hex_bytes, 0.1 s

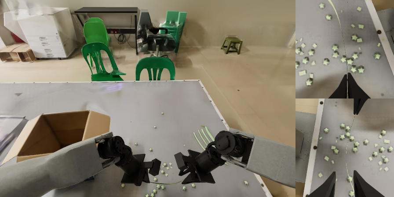R 131 541 227, -53 84 -9, -14 1 99, 26. L 0 580 234, 53 84 -13, -26 1 -97, 2. Base. Camera 693, 0 63 78, 100 -1 0

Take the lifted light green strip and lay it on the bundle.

807802806800800800B4A8167E680A7F07FF80BFFF800800800
